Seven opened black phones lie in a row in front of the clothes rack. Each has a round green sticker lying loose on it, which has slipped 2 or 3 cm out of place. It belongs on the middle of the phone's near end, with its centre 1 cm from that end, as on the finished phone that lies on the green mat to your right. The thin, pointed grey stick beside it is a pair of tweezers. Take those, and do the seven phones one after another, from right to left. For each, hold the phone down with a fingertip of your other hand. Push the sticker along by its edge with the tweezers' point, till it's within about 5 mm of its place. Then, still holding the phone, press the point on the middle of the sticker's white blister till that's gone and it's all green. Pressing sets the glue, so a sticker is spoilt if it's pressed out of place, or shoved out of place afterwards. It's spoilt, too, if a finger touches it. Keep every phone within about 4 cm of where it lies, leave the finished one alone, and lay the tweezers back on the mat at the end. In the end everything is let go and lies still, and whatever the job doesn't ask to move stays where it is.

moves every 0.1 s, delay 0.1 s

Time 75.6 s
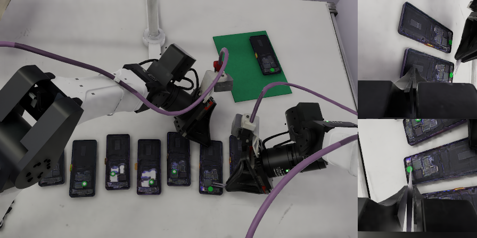C563 R543669300418558497524538589008 L537674323583549473510439421000

R494483502506500505493 L503466505506500495500
R494489499502500505493 L503466505506500495500
R494491499501500505493 L503466505506500495500
R494491499501499505493 L503466505506500495500
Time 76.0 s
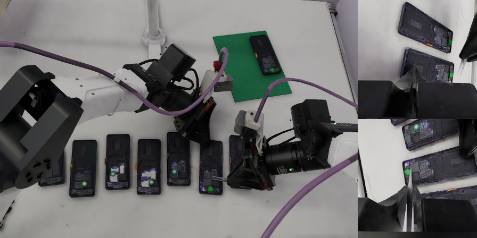C563 R543666301418558501524532592008 L537674323583549473510439421000

R494491499501499505493 L503466505506500495500
R495491499501499505493 L504467504506500495500
R496492500501500504493 L505468503505501494500
R497495500 L506469503504502493500
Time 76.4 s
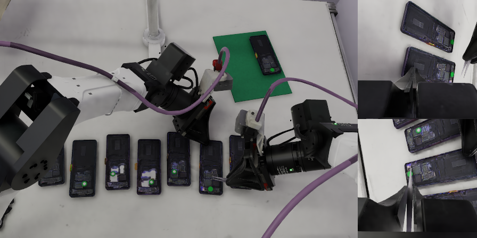C563 R542665301417555501523533592008 L536673324583551476512442420000

R499497501 L506477502503502494500
L505487500501502496500
L504495499500502497500
L504496500500502497500
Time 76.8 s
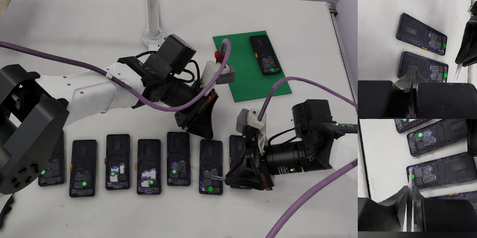C563 R542664301415553502522532592008 L537667325584549477511444418000

L504497500
L503497501
L503498502
L502499502
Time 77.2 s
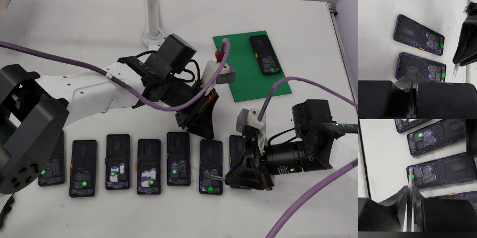C563 R542664301415553502522532592008 L537666324585548476508443418000

L501501501
L500503501
L500504500
L500504500
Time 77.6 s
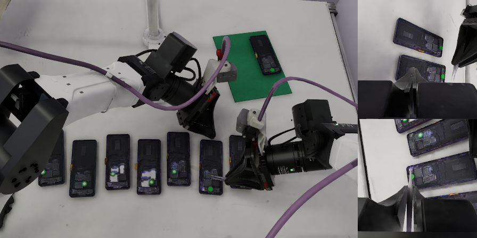C563 R542664301415553502522532592008 L538665325585547476507444417000

L500504500
L499504500
R498507499498497499493 L493505501
R495513498495494499493 L486506502
R491512502499488499493 L473506504499499502500
R487505508506483500493 L461506504
R483498512513479500493 L450504505499499503500
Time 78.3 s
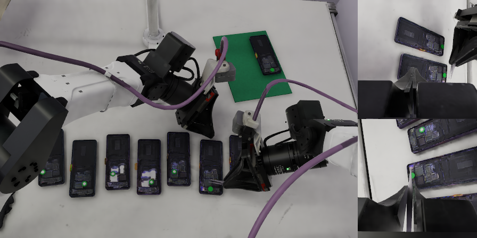C563 R541667300416553495519538590008 L536667326585547476507445417000

R482496512515477501493 L446497504
R482498510515477500493 L456492500
R483499508514477500493 L464493496
R484500507514477499493 L477504490497502502500
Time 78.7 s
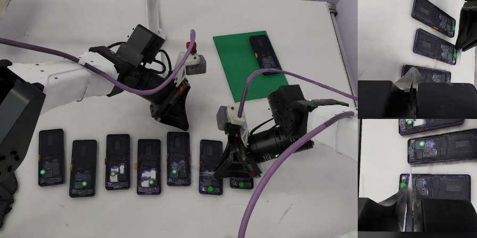C563 R536667304417553484499527596008 L522668331585548479510446416000

R485500507514477499493 L484513485494502504500
R485500508514477499493 L489512485493502504500
R485500507514477499493 L490511486494501503500
R484500506514476499493 L491510487494501503500
